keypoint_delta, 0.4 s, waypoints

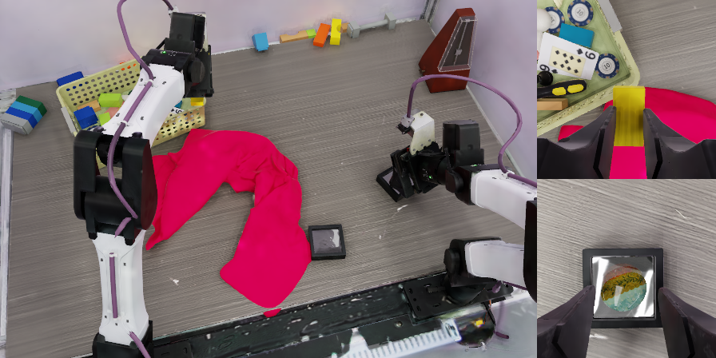R 290 903 582, -41 67 62, 83 -1 55, 54. L -149 791 723, -2 73 69, 100 0 3, 25. Camera 943, 0 84 53, 100 0 0

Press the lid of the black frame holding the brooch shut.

R501506496501500498492501495 L456499528472495507497495501
